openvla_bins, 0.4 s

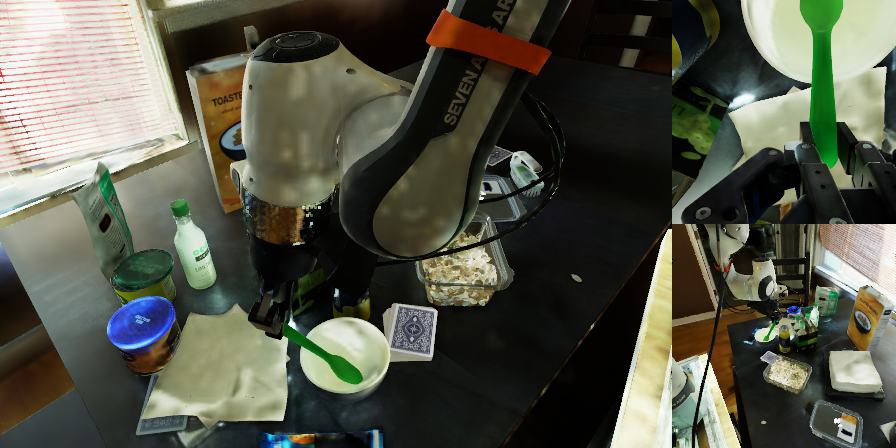R -72 125 559, -12 77 63, -26 59 -77, 21. Camera 533, -5 -80 -60

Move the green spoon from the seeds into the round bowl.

128 128 128 128 128 128 0
